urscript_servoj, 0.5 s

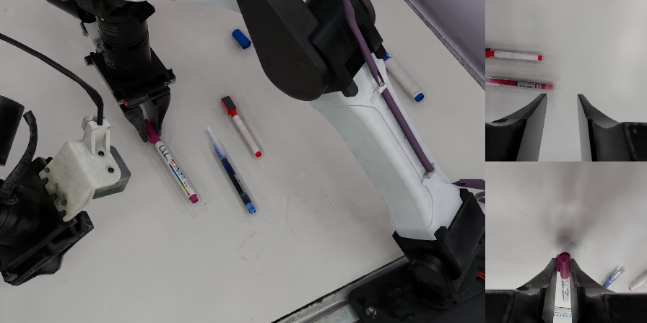R joints 29 133 111 -68 -5 24, 352 -81 29, -5 7 -100, 8 -99 -7, 13. L joints -43 86 58 -43 13 41, 212 87 86, 9 -39 -91, -99 -8 -6, 35. Camera -116 13 703, 46 -23 -86, -45 -89 0
servoj([0.5022, 2.3254, 1.9307, -1.1896, -0.0793, 0.4218]) # right
rq_move(215) # right
servoj([-0.7474, 1.4962, 1.0201, -0.7535, 0.2226, 0.7092]) # left
rq_move(151) # left

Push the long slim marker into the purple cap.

servoj([0.4561, 2.3504, 1.9346, -1.1780, -0.0033, 0.4480]) # right
rq_move(255) # right
servoj([-0.7743, 1.4687, 0.9621, -0.8245, 0.2368, 0.7646]) # left
rq_move(149) # left
